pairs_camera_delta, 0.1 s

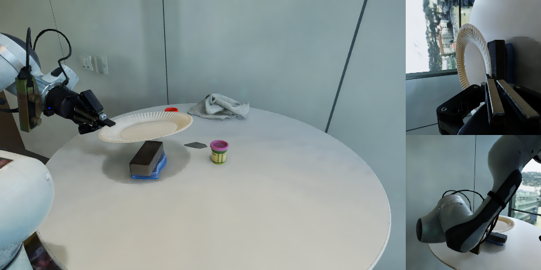R -242 -27 576, 89 43 -13, -31 81 50, 4. Camera 346, 3 -90 -44

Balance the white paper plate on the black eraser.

position x=+1 y=+9 z=+0 rotation rx=+0.7 ry=-1.0 rz=+1.9 grip=-4
